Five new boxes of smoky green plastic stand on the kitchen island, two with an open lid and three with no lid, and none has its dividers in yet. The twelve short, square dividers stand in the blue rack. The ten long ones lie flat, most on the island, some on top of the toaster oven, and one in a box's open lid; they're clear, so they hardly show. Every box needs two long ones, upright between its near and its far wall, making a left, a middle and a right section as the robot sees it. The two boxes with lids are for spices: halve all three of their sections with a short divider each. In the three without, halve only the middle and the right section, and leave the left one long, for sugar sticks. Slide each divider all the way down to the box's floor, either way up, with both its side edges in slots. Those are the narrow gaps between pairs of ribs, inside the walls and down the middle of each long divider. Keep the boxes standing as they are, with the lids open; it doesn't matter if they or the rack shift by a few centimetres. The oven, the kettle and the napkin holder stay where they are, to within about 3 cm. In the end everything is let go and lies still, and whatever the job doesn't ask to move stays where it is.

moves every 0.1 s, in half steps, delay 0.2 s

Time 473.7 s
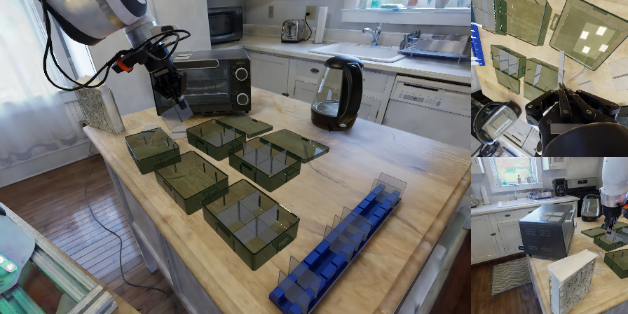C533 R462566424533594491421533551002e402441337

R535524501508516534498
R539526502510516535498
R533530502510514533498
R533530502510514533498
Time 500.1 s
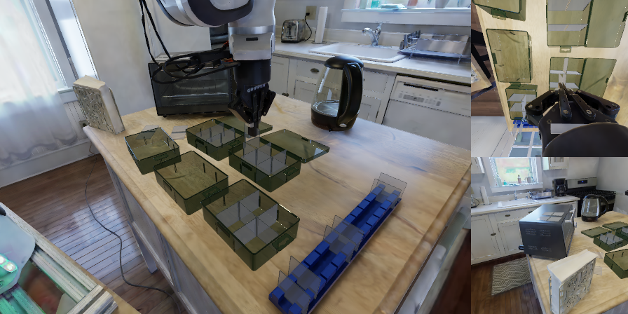C533 R504568384501600498574500567002e414445330

R457496581507500498498
R452496590507500498498
R461494576
R458494577
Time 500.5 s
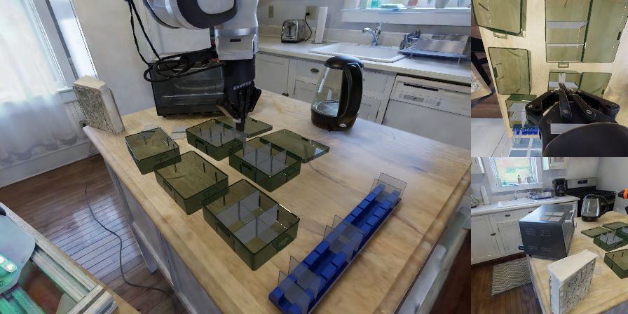C533 R498569392502600499573499568002e412444332

R458496579
R457498583
R463496576
R469498570
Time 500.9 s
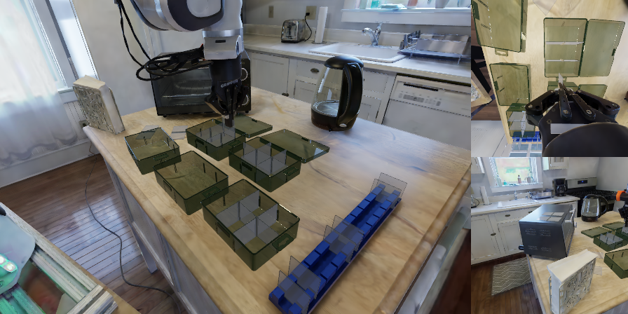C533 R491570401502600500574499568002e411444334

R477500560
R483502553e505506518
R488504549e507506517
R492504544
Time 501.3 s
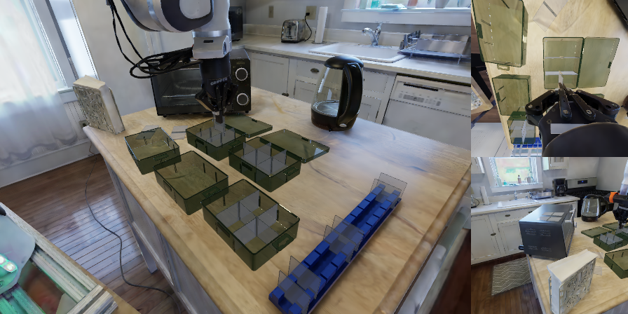C533 R485571408502600500574499568002e410444337

R495502541
R498504537
R498504537504498499498
R498506537
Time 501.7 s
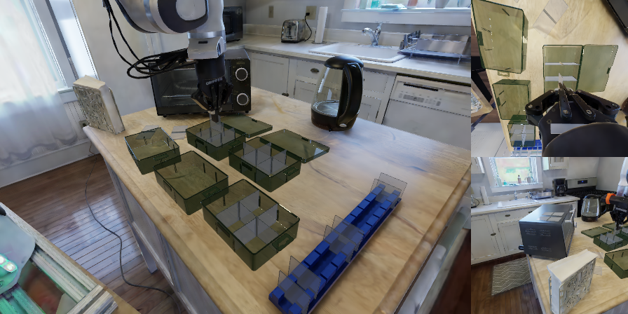C533 R483572411502600500574499568002e410444338

R501506536
R504504533
R508502528
R510502526
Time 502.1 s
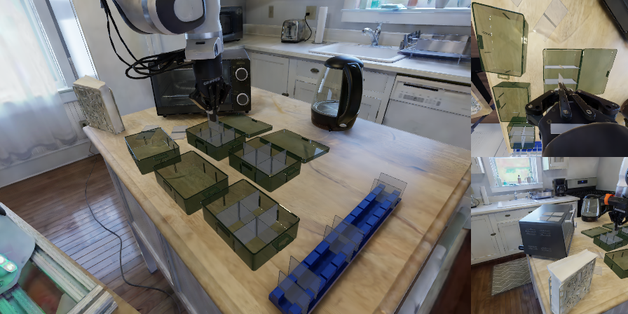C533 R481572413502600500573498568002e410444338

R511502525
R510502522
R508500520
R508498513
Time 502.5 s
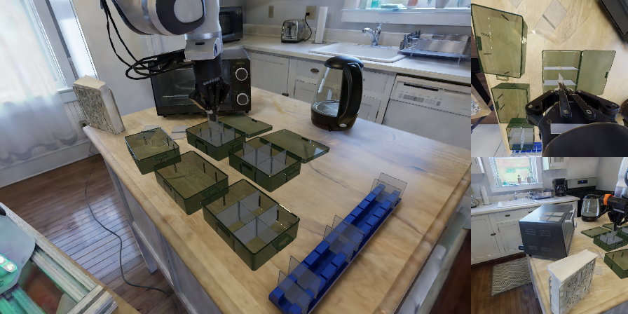C533 R481573414503600501573497568002e411444339

R506498508
hold
hold
R497498497
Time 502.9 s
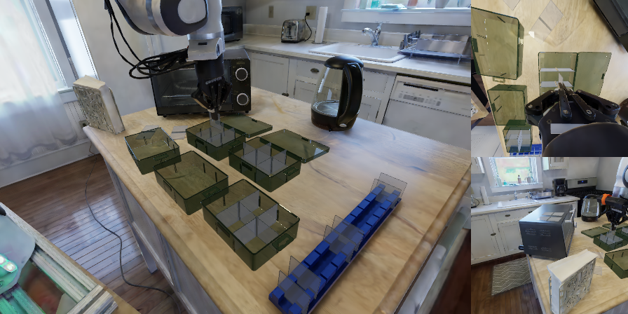C533 R483573416502600503573496568002e412445339

R497498495
R497498495
R497498495
R497498495
R497498495
R497498495
R499498497
hold
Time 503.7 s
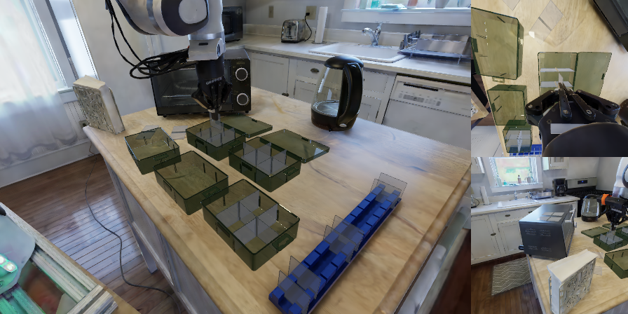C533 R482573416502600502573497568002e412445339

hold
R498500499498502499498
R496504501
R496504501
R497502501
hold
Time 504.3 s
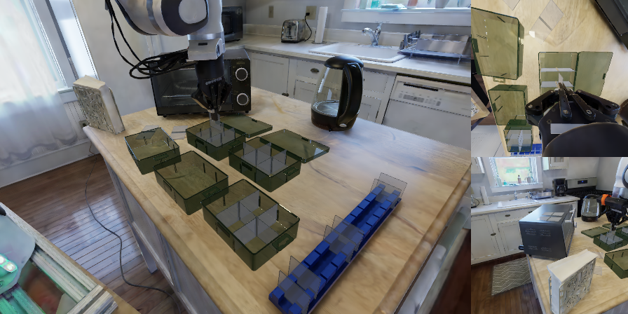C533 R482573416502600501573497568002e412445339

hold
R500504500
R500508500
R500508500
R497506501
R497506501
R497506501
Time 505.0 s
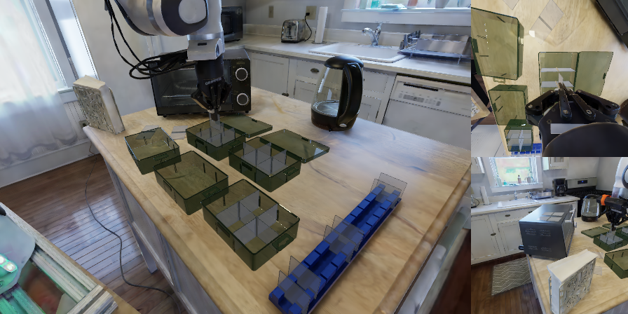C533 R482573416502600501574498568002e412446340

R497506501
R497506501
R499506502
R500504500
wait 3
R502502501
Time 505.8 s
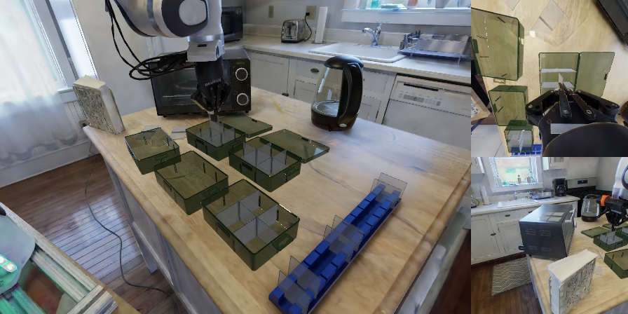C533 R482574416502600501574498568002e413446340

R502504501503502499498
R502504501
R501504503
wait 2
R499504502
R500504500
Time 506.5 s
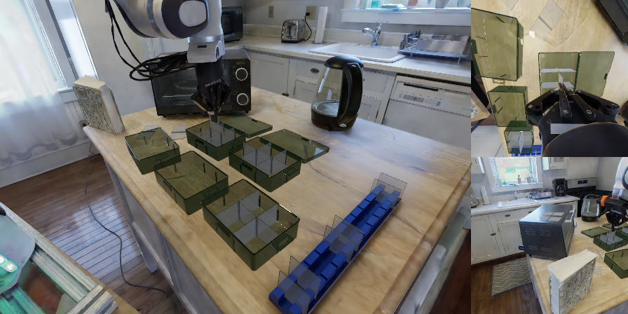C533 R482574416502600501574497567002e413446340

hold
hold
hold
hold
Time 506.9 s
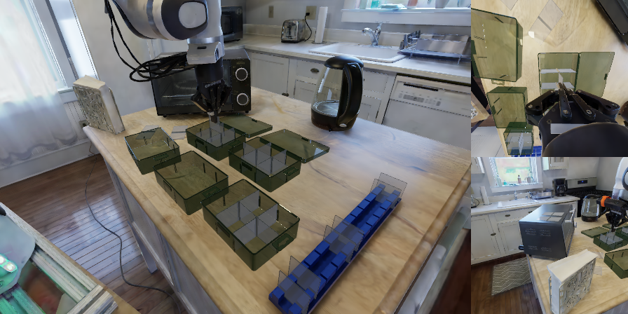C533 R482575416502600502574497567002e413446340

hold
R500502500
hold
R500504500
R500506500
R500506500
R500506500
R500506500
R500506500
R500504500
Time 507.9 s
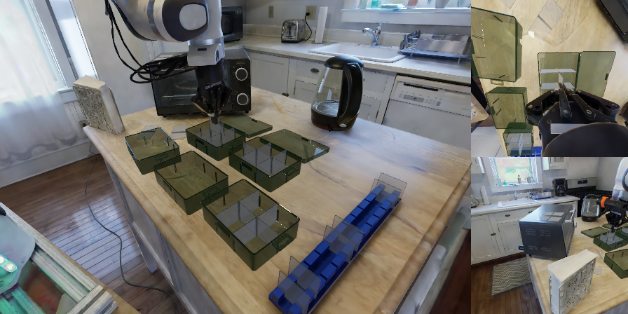C533 R482576416502600502574497567002e414446340

hold
hold
hold
hold
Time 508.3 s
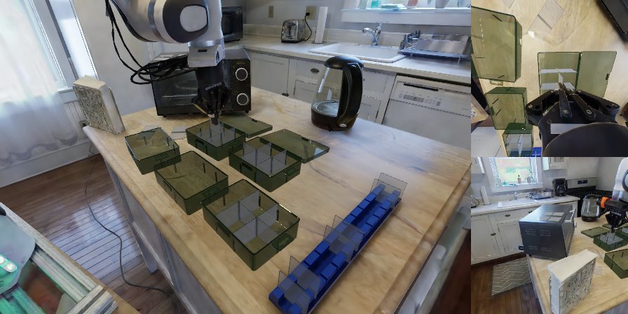C533 R482576416502600502574497567002e414446340

R499504502
R499506502
R497508501
R497510501
R500510500
R500510500
R499510502
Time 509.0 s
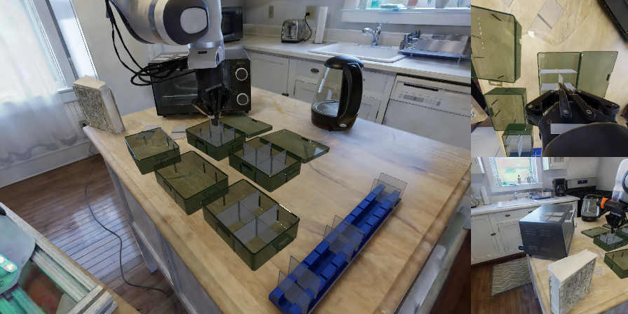C533 R482578416502600502574497567002e415447340

R499508502
R499508502
R499510502
R499510502
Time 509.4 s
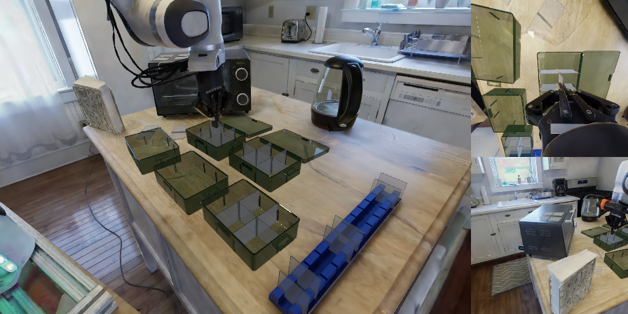C533 R482579416502600502574497567002e416447340

R499512502
R499512502
R500512500
R500512500
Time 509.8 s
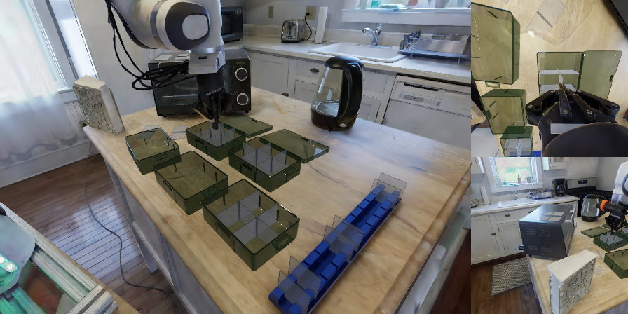C533 R482580416502600502574497567002e417448340

R499512502
R499512502
R499510502
R499510502
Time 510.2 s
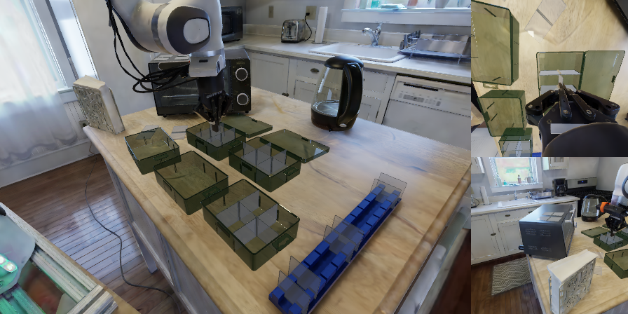C533 R482582416502600502574497567002e418449341

R500508500
R500506500
hold
hold
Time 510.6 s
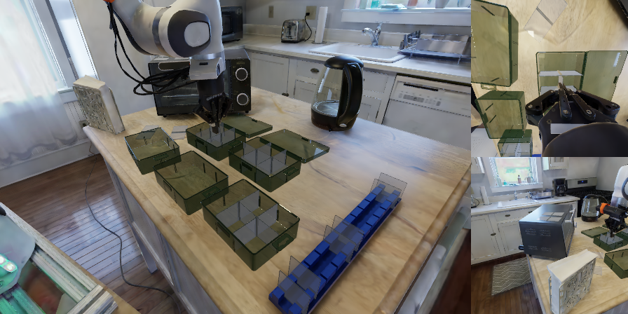C533 R482584416502600502574497567002e418449341

hold
hold
R499504502
R500508500
R500512500
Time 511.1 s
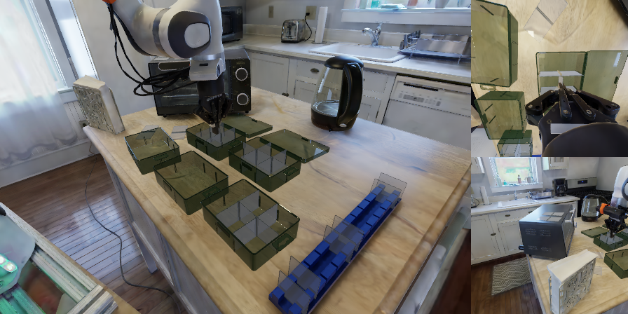C533 R482584416502600502574497567002e419449341

R500516500
R500516500
R500516500
R500512500
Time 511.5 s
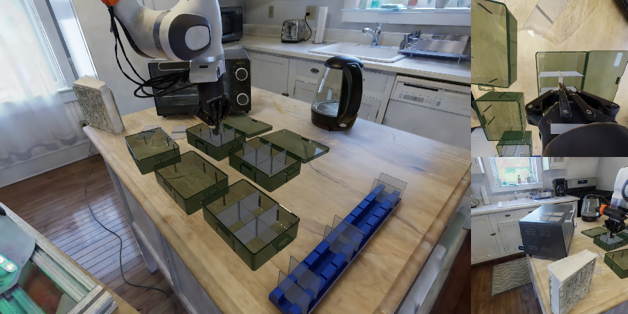C533 R482586416503600502574497567002e419450341

R499510502
R499506502500500500520
R499502502500500500520
R502500501500500500517
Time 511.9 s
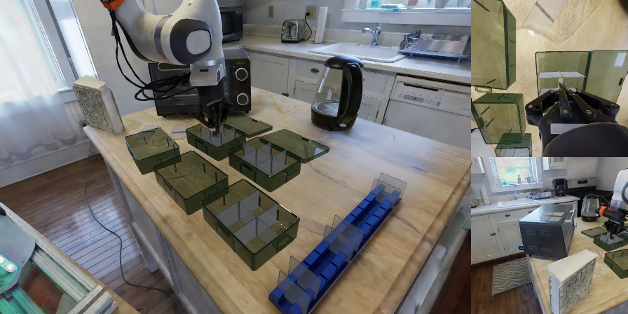C533 R482587416502600502574497567005e420451342

R502500501500500500508
hold
hold
hold
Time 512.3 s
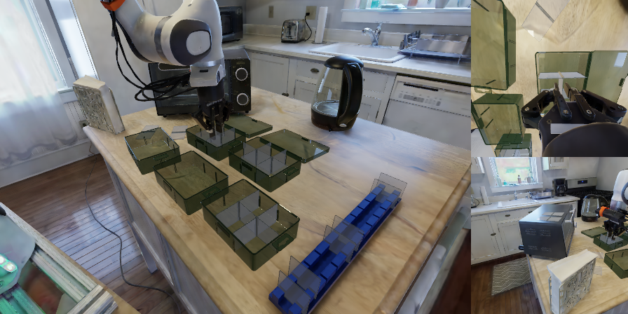C533 R482587416503600502574497567022e420450342

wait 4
R502486501
R502474501
R503438499
R502406494
R510398468
R522400440
R531430417496496505500
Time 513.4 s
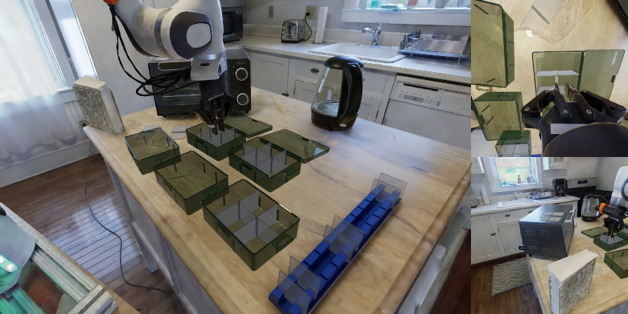C533 R484580417504600503575495566022e417449340

R532460407498496508500
R530482407498496508500
R516494430499496508500
R516496430499498508500
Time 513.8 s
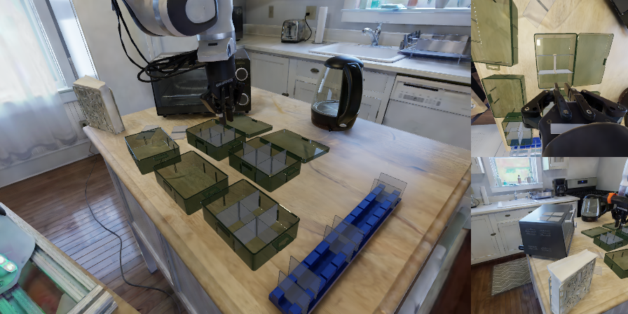C533 R493572405505600501575495566022e413445337

R517496428500498506500
R524496419500498506500
R516496432500496506500
R518494430500496506500
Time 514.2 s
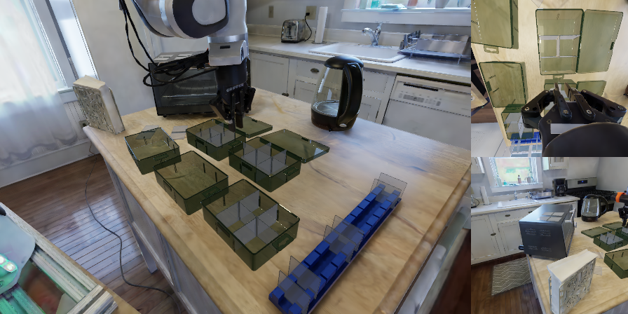C533 R499572395504600501576496565022e414445334

R523494430500496506500
R529496423502496507500
R522494438502498507500
R527494437502498507500
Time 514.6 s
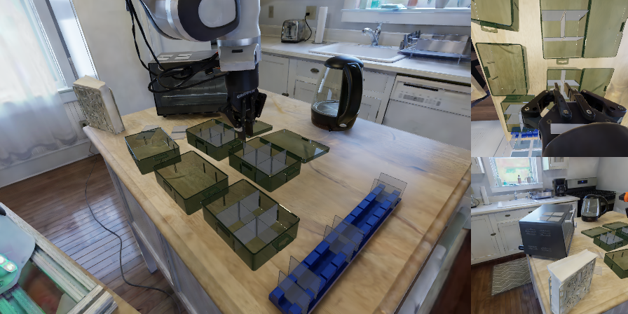C533 R504573384504600500576497565022e415445331

R530494438502496507500
R537496432502496507500
R528498446503496509500
R531500443503496509500
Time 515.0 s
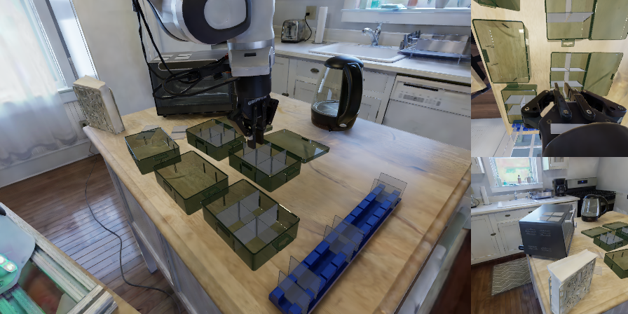C533 R510573373505600499576497565022e416446329

R536500440503496509500e520512490
R543500432503496509500e525514489
R534500448504496508500
R532500452504496508500
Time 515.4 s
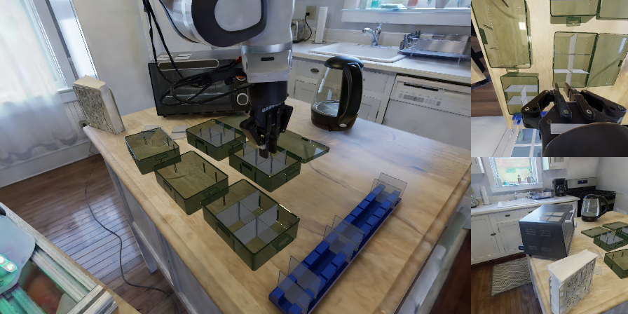C533 R517573361504600498576498565022e418447326

R535502450504496508500
R540500439506496508500
R533500450506498508500
R537500445506498508500
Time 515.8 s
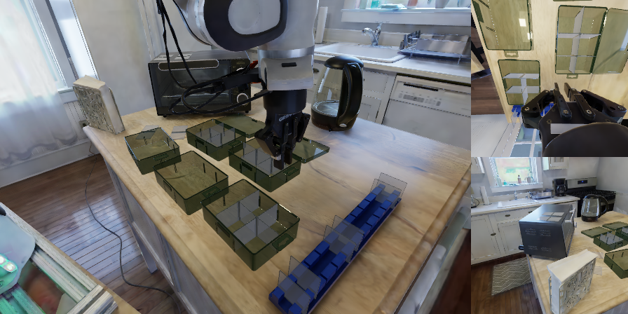C533 R522573353504600498576498565022e421448325

R539502443506496508500
R544500436506496508500
R535500450506496508500
R538502447506496508500
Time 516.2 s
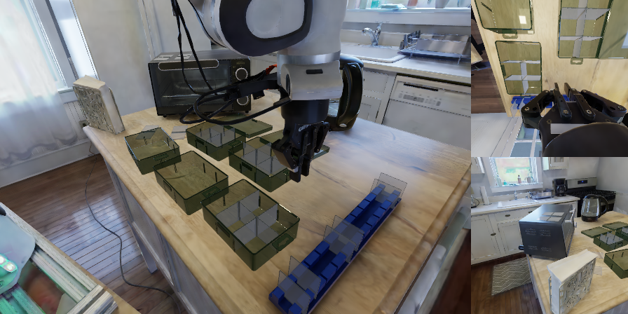C533 R529574343504600498577499564022e424450322

R541502444506496508500
R542502440506496508500
R538500447504496508500
R533502456504496506500
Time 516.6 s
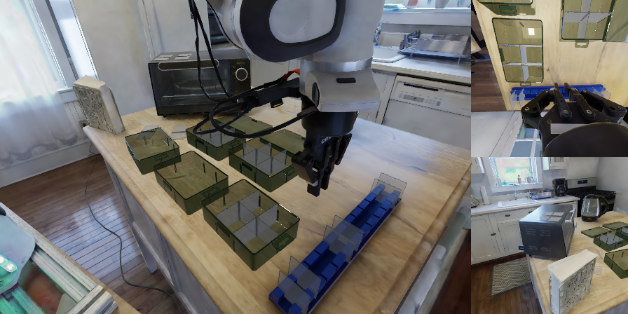C533 R535574333503600498577499564022e428453319

R527502467504496506500
R524502472504496506500
R518500476504494506500
R515498480504494506500
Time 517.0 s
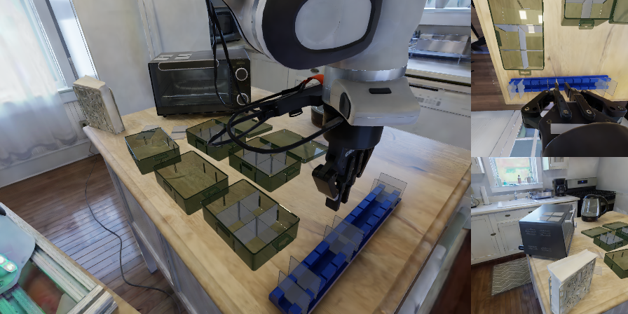C533 R540575326503600498578499563022e431456317

R512498483504494506500
R509498484504496508500
R509498484504496508500
R509498484504496506500
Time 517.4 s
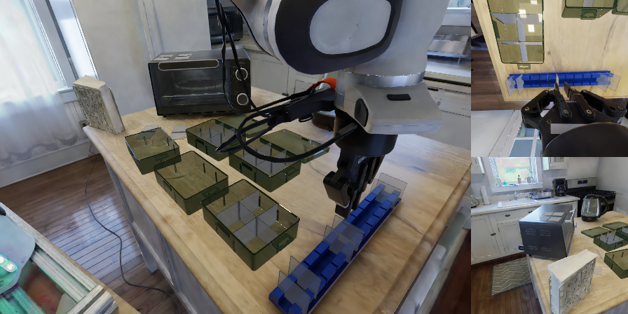C533 R542575323502600498578500563022e433458316

R509498486504494506500
R503498490504494506500
R501496496504494506500
R498496499504494506500
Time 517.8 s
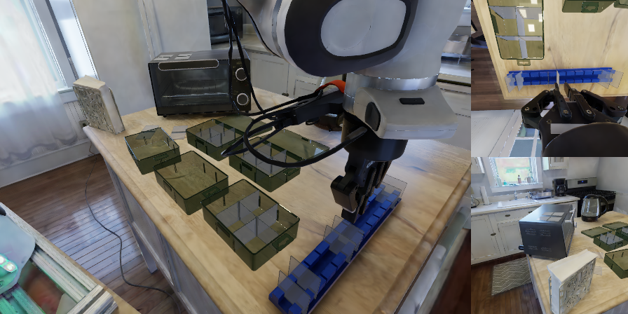C533 R543576321502600498578500563022e434459315

R497496501504494506500
R496496501504496506500
R496496501504496506500
R497496503505496504500
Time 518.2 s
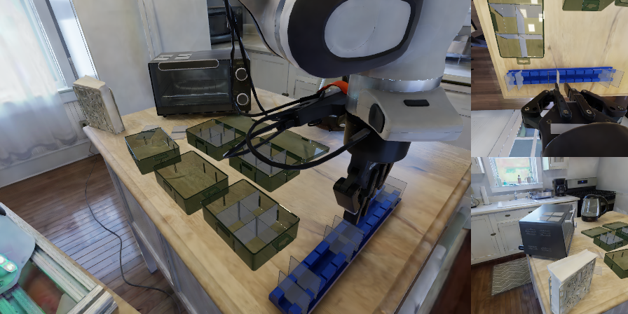C533 R544576320501600498577500563022e434459315

R499496504
R499498508
R499500508
R500500506
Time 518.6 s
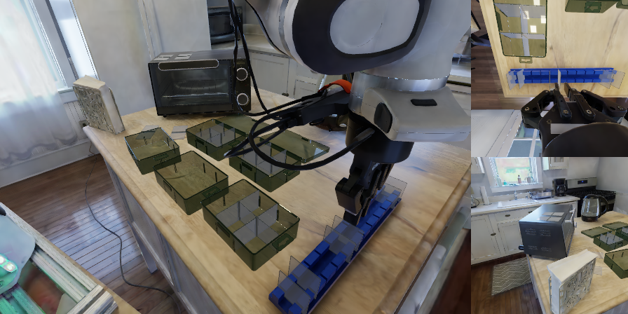C533 R543575320500600499576501565022e434459314

R499500504
hold
hold
hold
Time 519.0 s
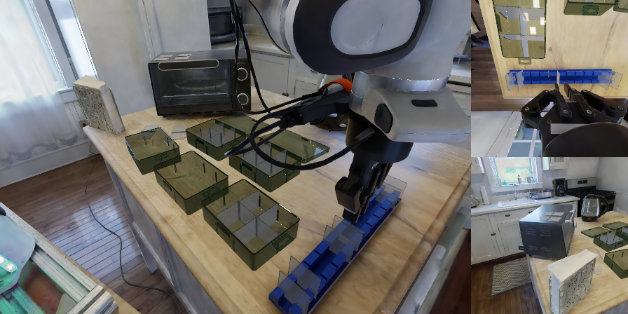C533 R543575321500600500576500565022e435460314

R501512498
R503522499498498499500
R503534499
R504538499
R507536498
R509526497
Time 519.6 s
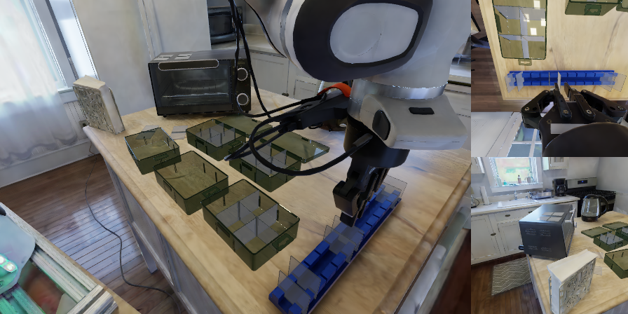C533 R542578321498600501576501565022e436461314

R510520495
R510518495497498495500
R511520493496498494500
R511522493496498494500
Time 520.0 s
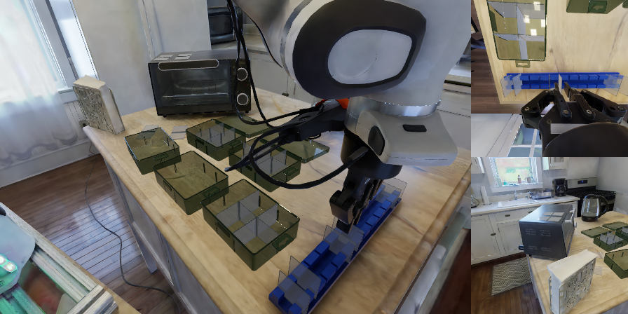C533 R542582321498600501576501565022e437462313

R511522493496498494500
R509516490496498494492
R509510490496498494492
R509504490495498496495
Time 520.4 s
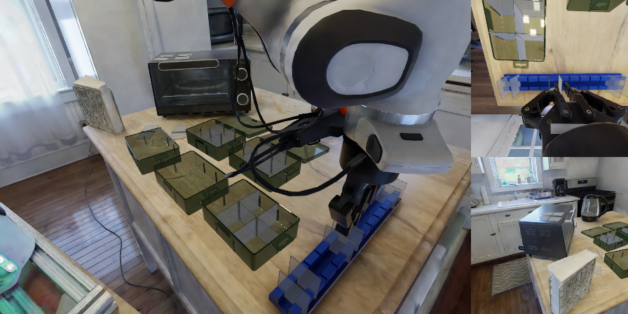C533 R542584322498600502576501565019e438463313

R509502490495498496500
R509502490495498496500
R507504490495498496500
R507504490495500496500
R505504491495500496500
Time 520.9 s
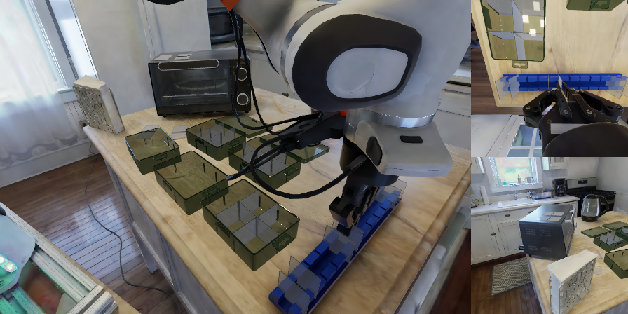C533 R543585321498600501576500566013e438464313

R504502495
hold
R497500501498502499486
R497500503498502499486
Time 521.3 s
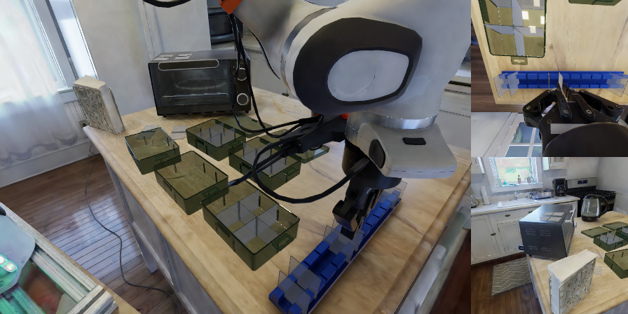C533 R544585320500600500575500566013e438464313

R497500501500502500490
hold
R496500501
R496500501
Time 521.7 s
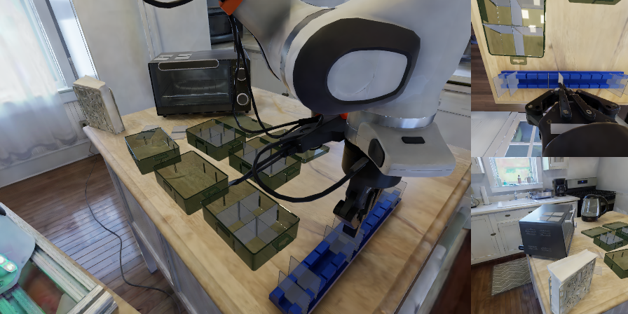C533 R544585320500600500575500566002e438464313

R496500501
R496500501
R496500501
R496500501
R496500501
R496500501
R496500501
R496500501
R496500501
R496500501
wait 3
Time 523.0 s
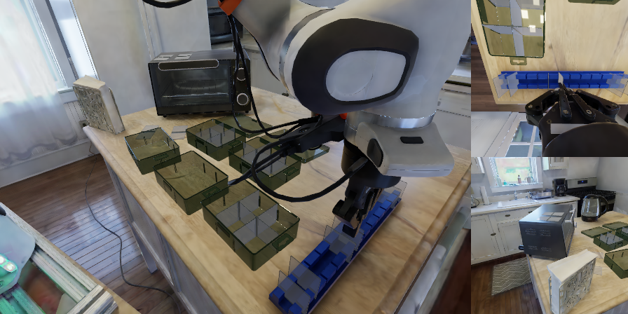C533 R544585320500600500575500566002e438463314

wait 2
R500486500
R500474500
R500438500
R500404500
R497374503
R495360509
R483380532
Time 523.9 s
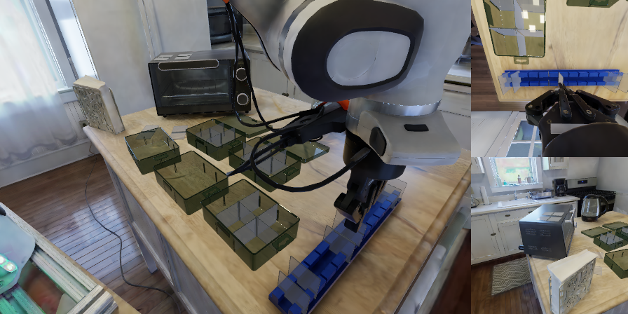C533 R544577320500600499576500565002e435460314

R471406556
R473444552
R463474564
R455492569
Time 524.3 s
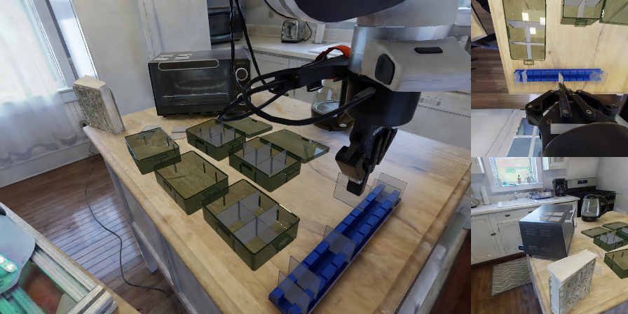C533 R541562325501600500576500565002e429454316

R449500580
R462496566
R463492568
R465492571
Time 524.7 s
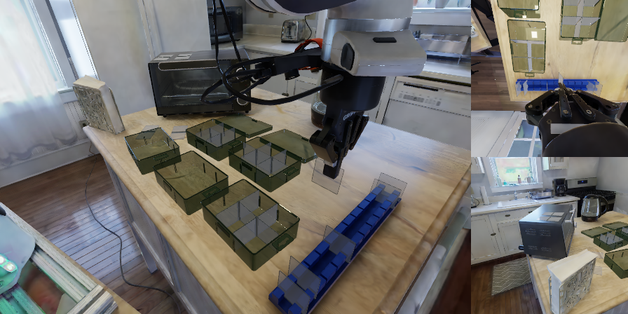C533 R534563335498600500575502566002e425451319

R460494579502500494498
R468492565
R465492569
R465492571
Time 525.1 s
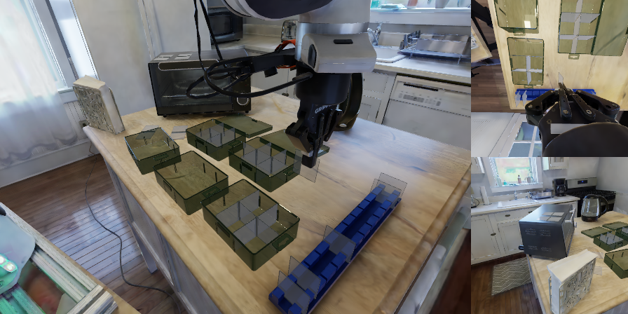C533 R528565345499600500575501566002e422449322

R460492579
R470490566
R467490569
R466490573
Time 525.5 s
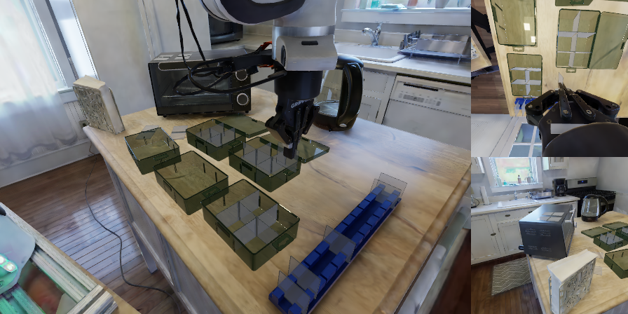C533 R521566355499600500575501566002e419447325

R463492583
R472492569
R471492571
R468492574504500495498
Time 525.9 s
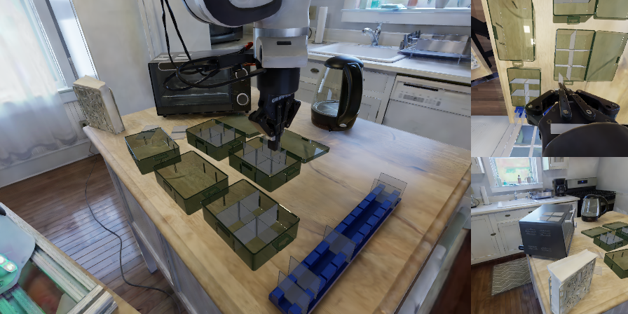C533 R515567365499600499575501566002e416446327

R463494583
R472490569
R468490572
R470490574
